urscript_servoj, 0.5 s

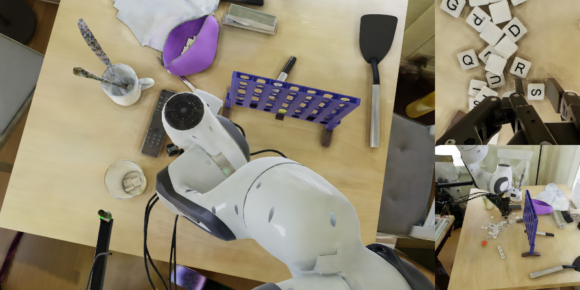R joints 10 38 25 -121 -37 150 22, 433 340 21, 0 -3 -100, -68 73 -2, 32. Camera 297 236 1051, 16 6 -99, 39 -92 1
servoj([0.1763, 0.6629, 0.4435, -2.1157, -0.6379, 2.6192, 0.3808])
rq_move(162)

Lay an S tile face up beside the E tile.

servoj([0.1722, 0.6877, 0.4459, -2.1027, -0.6362, 2.6442, 0.3736])
rq_move(161)
